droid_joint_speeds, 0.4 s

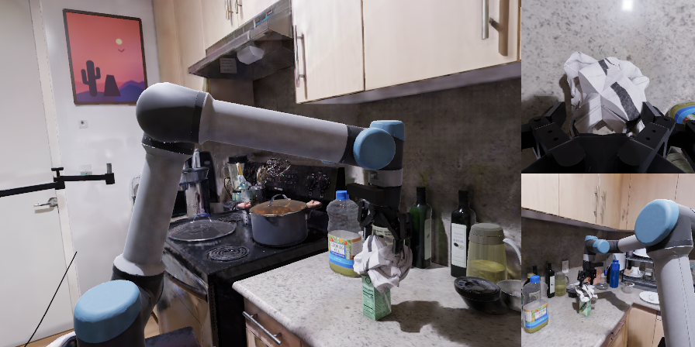R joints -201 -72 85 -102 -85 156, 622 -74 188, 0 10 -100, -4 99 10, 85. Camera 30 -668 473, 42 90 -11, 90 -42 -7

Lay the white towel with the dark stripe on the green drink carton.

[0.01, 0.00, 0.01, -0.01, 0.00, 0.01, 0.00]
